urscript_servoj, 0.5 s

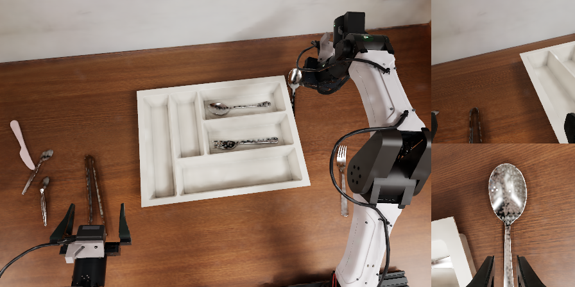R joints -9 141 128 -61 -13 8, 545 -298 76, 29 18 -94, -23 -94 -25, 18. L joints 0 1 0 -6 3 13, 244 240 167, 99 -5 -14, -8 -98 -21, 94. Camera 162 9 756, 32 -5 -95, -11 -99 1
servoj([-0.1533, 2.4658, 2.2419, -1.0660, -0.2237, 0.1340]) # right
rq_move(207) # right
servoj([-0.0019, 0.0115, 0.0018, -0.1104, 0.0553, 0.2203]) # left
rq_move(0) # left

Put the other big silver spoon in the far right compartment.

servoj([-0.1355, 2.6015, 2.2619, -1.0285, -0.2193, 0.1333]) # right
rq_move(206) # right
